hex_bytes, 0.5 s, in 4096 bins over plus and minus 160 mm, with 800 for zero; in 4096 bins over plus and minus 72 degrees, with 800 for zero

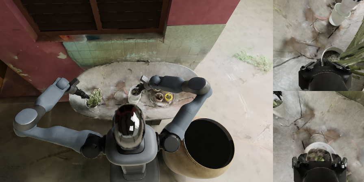R -13 1132 655, -55 81 20, 37 2 93, 84. L -406 1111 568, 40 91 10, 63 -19 -76, 8. Camera 1338, 0 87 50, 100 0 0

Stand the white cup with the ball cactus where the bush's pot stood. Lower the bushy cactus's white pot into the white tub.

8008008008038018030008087F6804800800800FFF
